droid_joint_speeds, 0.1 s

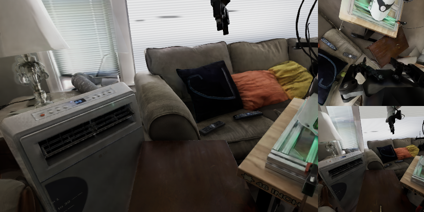R joints 2 -13 -11 -132 5 101 -24, 382 -32 459, -30 19 -93, -21 94 26, 89. Camera 2 691 524, 66 -60 -44, -69 -72 -6

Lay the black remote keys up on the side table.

[-0.08, 0.11, -0.12, -0.15, -0.11, 0.34, -0.33, 0.01]
